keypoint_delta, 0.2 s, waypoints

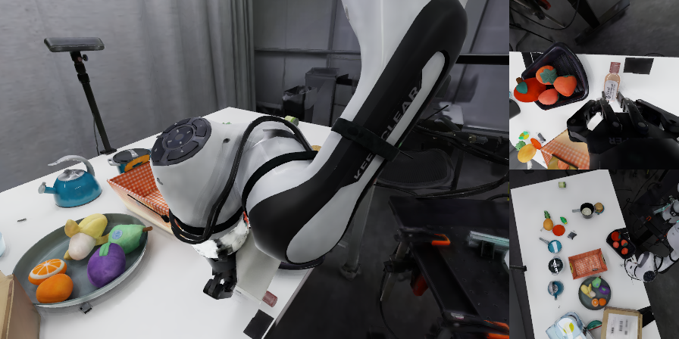R -33 434 345, 13 96 26, -49 30 -82, 30. Camera 459, -1 49 87, 100 2 0

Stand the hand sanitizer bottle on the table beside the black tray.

R492498499505495515490505490
